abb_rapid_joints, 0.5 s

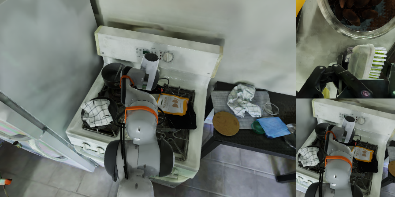R joints 9 49 0 -65 10 117 -15, 768 153 15, 4 17 -99, -32 94 14, 67. Camera 179 -9 891, 53 11 -84, 21 -98 0
MoveAbsJ [8.9,48.9,-0.4,-64.8,9.6,117.2,-15.0], vmax, fine, tool0;
g_MoveTo 67.4;

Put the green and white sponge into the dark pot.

MoveAbsJ [9.3,48.9,-0.9,-63.3,9.0,115.8,-14.0], vmax, fine, tool0;
g_MoveTo 27.5;
